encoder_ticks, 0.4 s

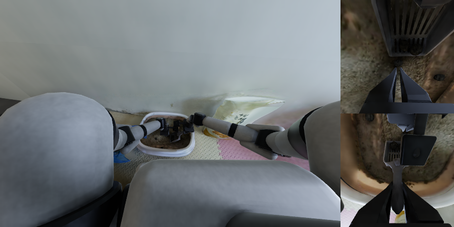R joints -28 31 -57 -96 -25 43 -58, 472 -63 127, 3 17 -99, 100 2 3, 21. L joints -27 15 -53 -62 -30 28 -53, 496 86 35, 0 -11 -99, -100 1 0, 8. Torso joints 26. Base. Camera 64 59 753, 69 -1 -72, 0 -100 1
1725,2397,1394,958,1759,2538,1384,21,1744,2220,1441,1339,1706,2365,1440,8,26,0,0,2048

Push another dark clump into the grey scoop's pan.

1725,2396,1394,958,1759,2538,1385,0,1748,2188,1443,1360,1693,2376,1438,8,26,0,0,2049
